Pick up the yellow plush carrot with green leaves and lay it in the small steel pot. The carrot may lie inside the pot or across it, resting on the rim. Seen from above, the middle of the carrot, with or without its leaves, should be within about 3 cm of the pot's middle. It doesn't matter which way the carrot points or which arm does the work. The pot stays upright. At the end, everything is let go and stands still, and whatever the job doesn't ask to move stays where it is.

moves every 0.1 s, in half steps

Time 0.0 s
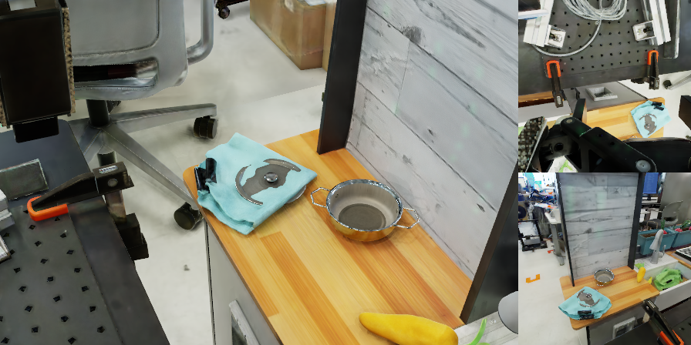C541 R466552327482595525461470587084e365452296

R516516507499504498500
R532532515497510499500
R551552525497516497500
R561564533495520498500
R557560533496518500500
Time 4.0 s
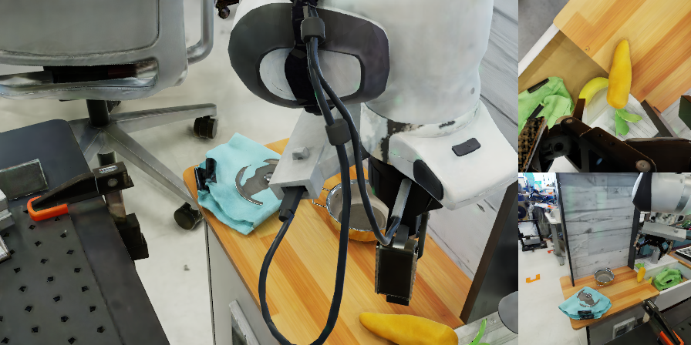C541 R537629359511599506533491594084e457478347

R538556513496514495500
R530544509497510497500
R523538508498508496500
R519532505499506498500
R516528502
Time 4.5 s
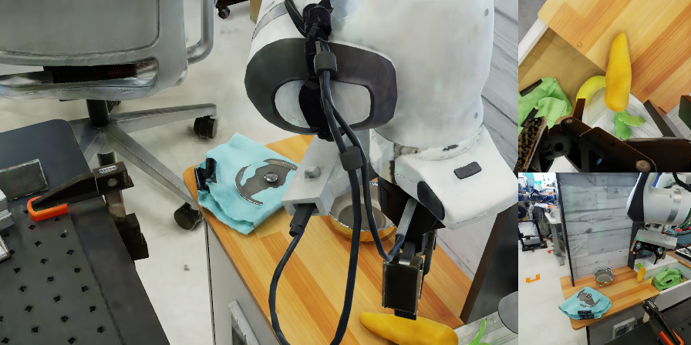C541 R540635360512599504536492593084e460485350

R514526503
R512526504
R512526504
R512526504
R510522504
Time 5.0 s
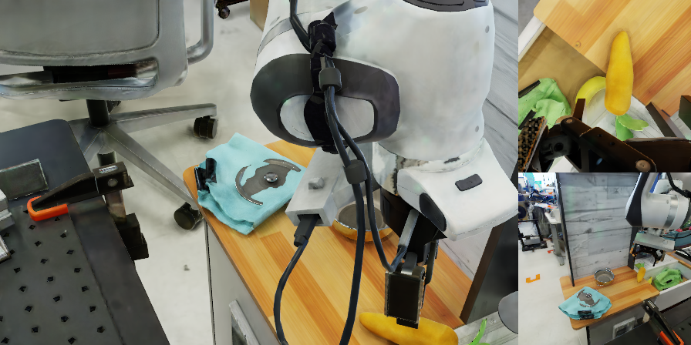C541 R541639360512599504536492593084e461488351

R509516505
R509512505
R507508506
R506506504
R503506503
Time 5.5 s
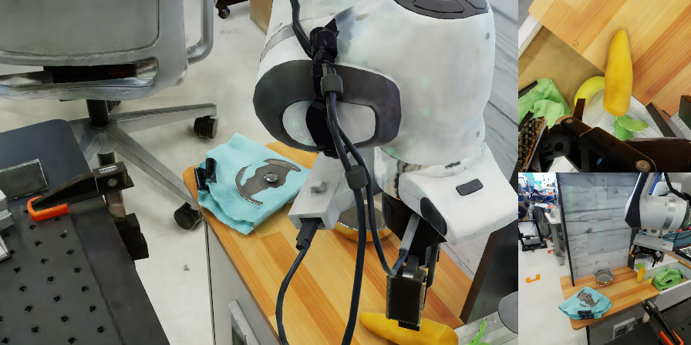C541 R542640361513599504537492593084e462489351

R503504501
hold
hold
hold
hold
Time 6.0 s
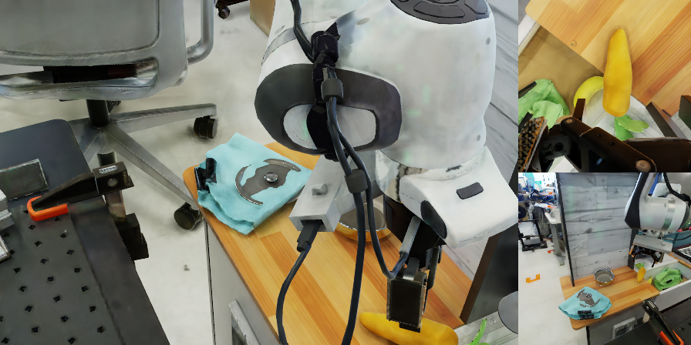C541 R542641361513599504538491592084e462490351

hold
hold
hold
R500518500500500500483
R499538498500502500483
R503556497500504500486
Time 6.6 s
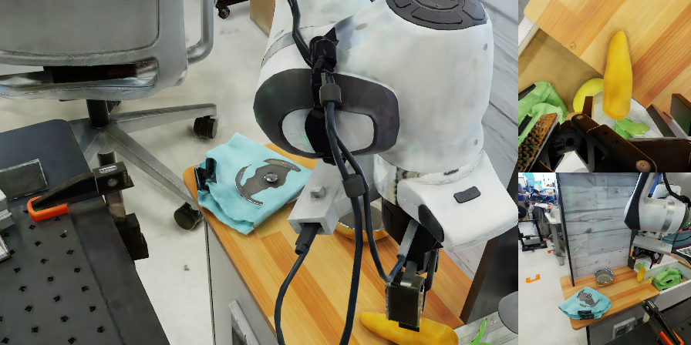C541 R542643361512599504538491592069e463491351

R504564494
R507558495499504498500
R507550497
R509540501499504498500
R509530501
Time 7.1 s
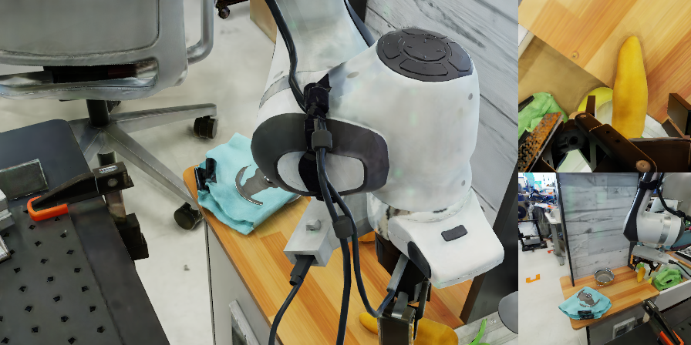C541 R541652360513599504541491591067e466499351

R509526501
R507520501
R507518501
R506520500
R504520500
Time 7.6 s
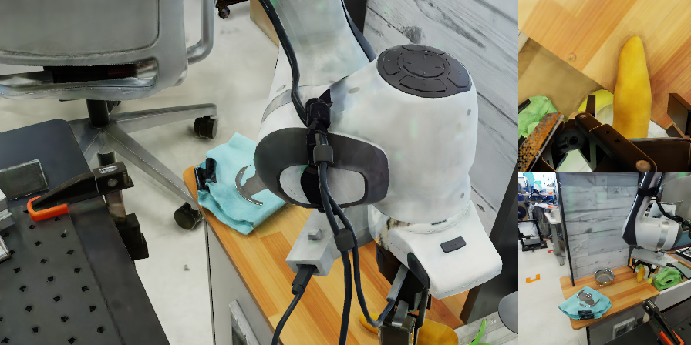C541 R542656360513599503541491591067e467502352

R504516498
R504512498
R504506500
R504504500
hold
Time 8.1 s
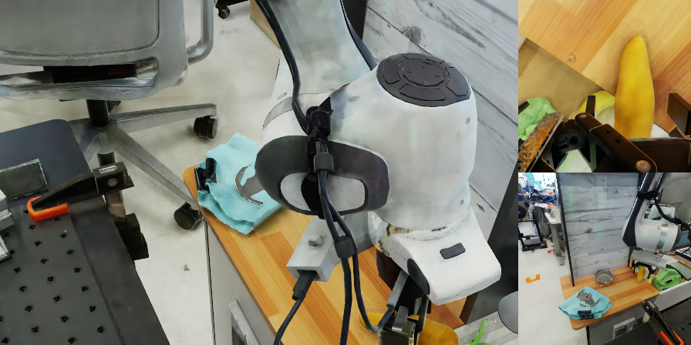C541 R542657360513599503541491591067e468504351

hold
hold
hold
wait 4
R500498500500502500460
R500498500500502500460
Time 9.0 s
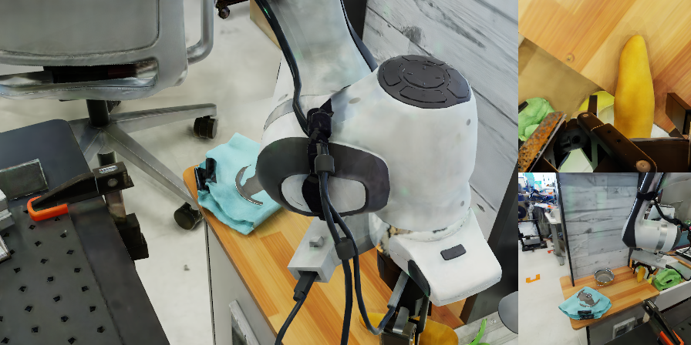C541 R543658360513599504541491591064e468504351

R500498500500502500460
R498498501500500500460
R497498499500500500460
R497498499500500500463
R494496500501500502473
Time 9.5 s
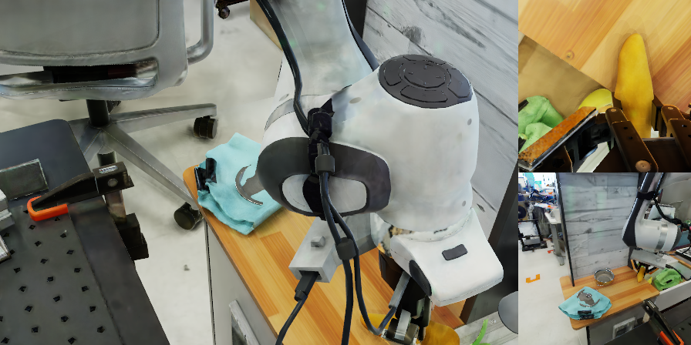C541 R543657360514599503542491590025e468504351

R494496500501500502475
R494496500501500502475
R494496500501500502475
R494496500
R494496500
R494496500
R494496500
R488480498501502502490
R483462496501504502490
R475436497504514500490
R470412499507522501490
R459396526511532500490
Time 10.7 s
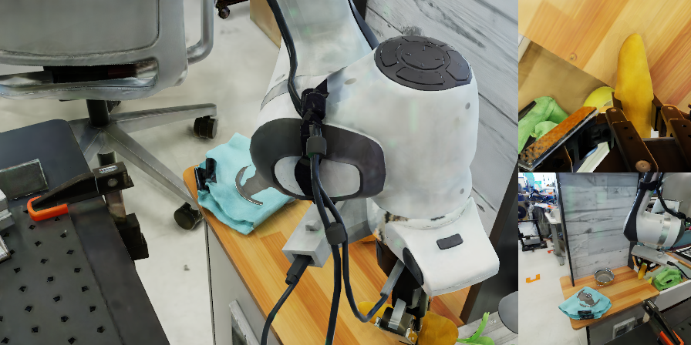C541 R542651359514599505549489586024e466498351

R451388550513538501490
R449412577512538502490
R453440592510536503490
R460466592507534501490
R468486586507534501490
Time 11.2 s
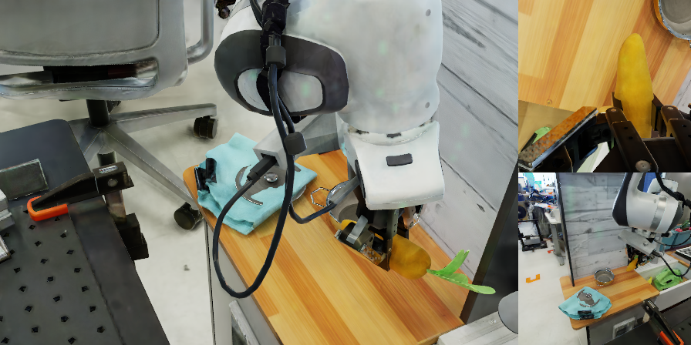C541 R535638375515598511568481571024e458487355

R478494583506534500490
R488496581506532500490
R495500584504522498490
R502504590501514497490
R503510592499508498490
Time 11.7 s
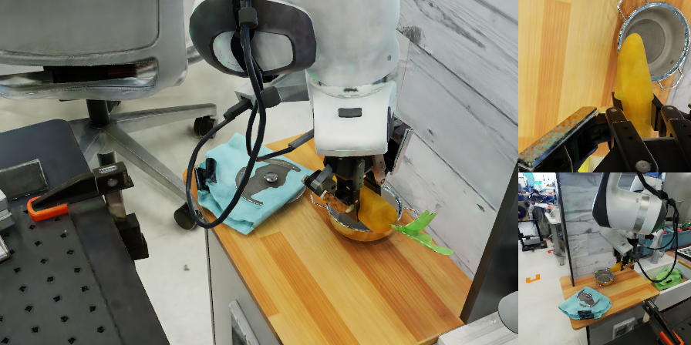C541 R530637392516598513578479559024e452488363

R509526587
R514536576
R519542562
R521536541495500498490
R524538527494498496490
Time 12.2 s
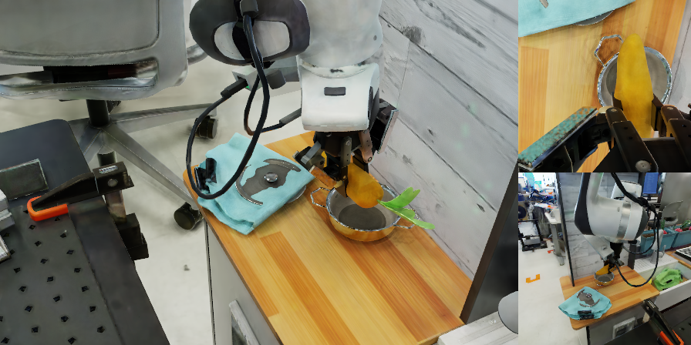C541 R529641405516598514579479557024e449493371

R525538520494498496490
R524536516495498498490
R523534514495498498490
R523530514495496498490
R520524511495496498490
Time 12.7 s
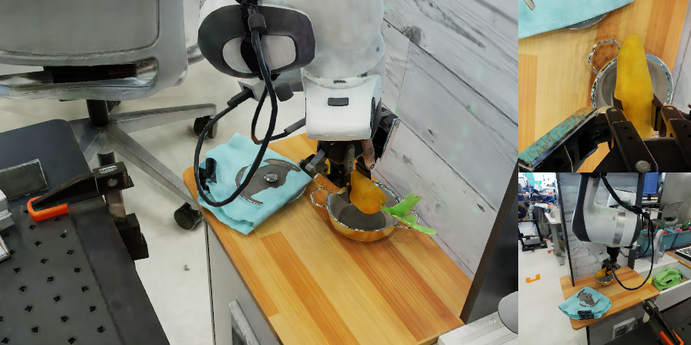C541 R530645407517598513579479557024e449499372

R519522510495496498490
R518524508495498498490
R517526506
R517522506
R515518505495496498490
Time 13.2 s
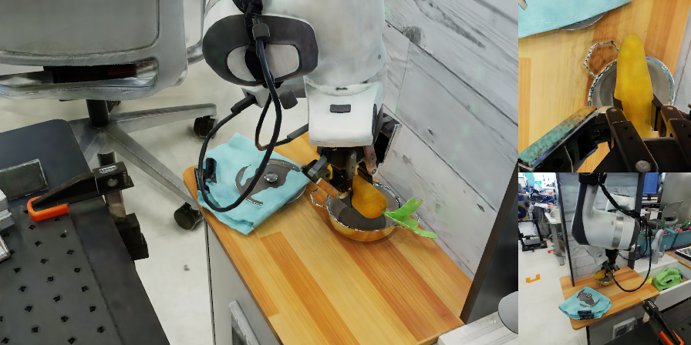C541 R531648408517598513579479557024e450502373

R515514505495496498490
R514510503
R512508504
R512508502
R510508503
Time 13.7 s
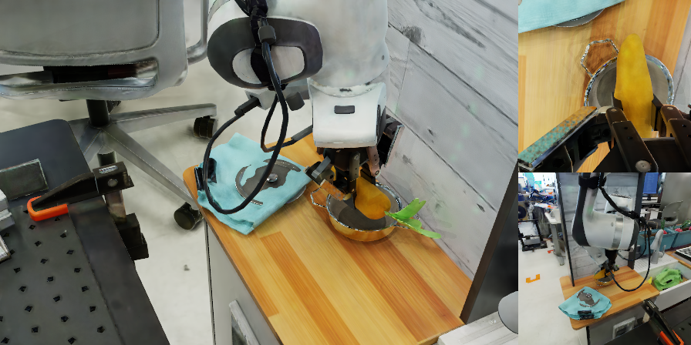C541 R532649408517598512579479558024e450503373

R505506502
R503504503
hold
hold
hold
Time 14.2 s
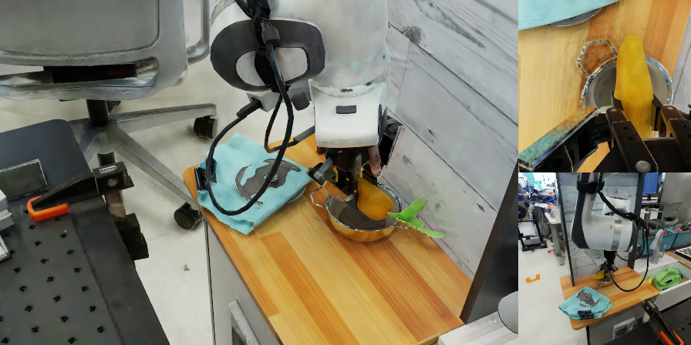C541 R533650408518598511578479559024e450504374

hold
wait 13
R497498499501500502535
R497500499501500502535
R497500499501500502534
R499500498500500500526
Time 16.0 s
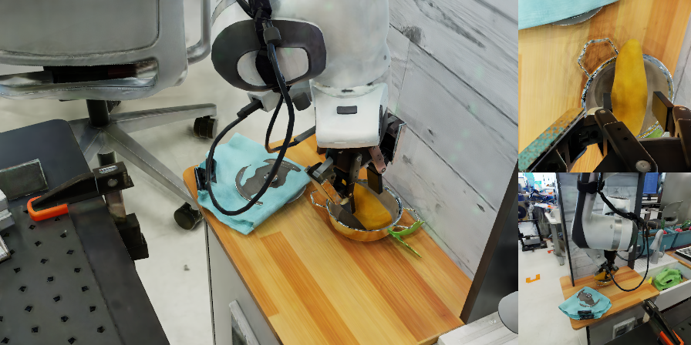C541 R533650408517598511578480559040e450504374

R500498500502500499518
R498498501500500500509
R495486498
R492476497
R486458493
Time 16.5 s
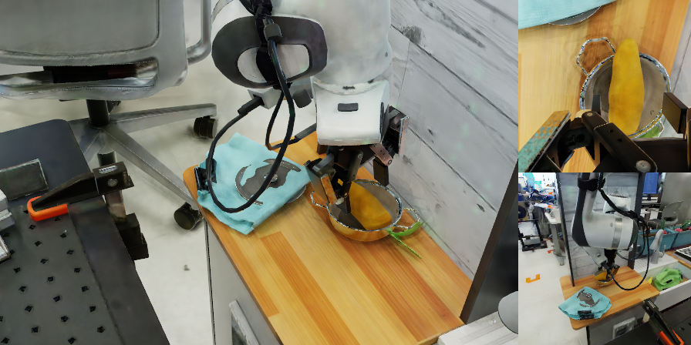C541 R533648408517598512579479558058e449502374

R481442490
R475424486
R469410482
R466406479
R463408478
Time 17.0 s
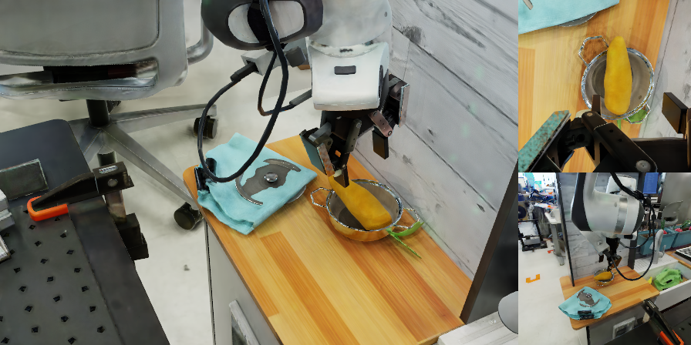C541 R531635407517598513579478558058e446492372

R466420479
R468434481
R476458484
R483478485
R491492489
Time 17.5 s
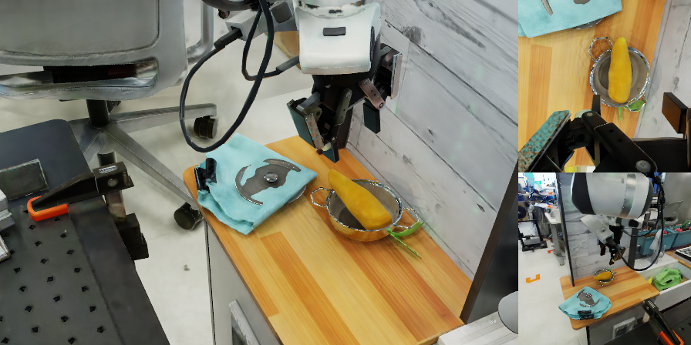C541 R527625405517598513578479559058e441482369

R496498491
R498498494
R501496497
hold
hold
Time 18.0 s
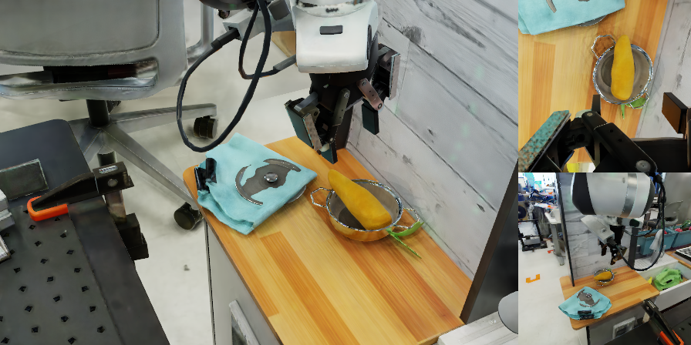C541 R527625405517598511578479559058e440482370

hold
hold
hold
hold
hold
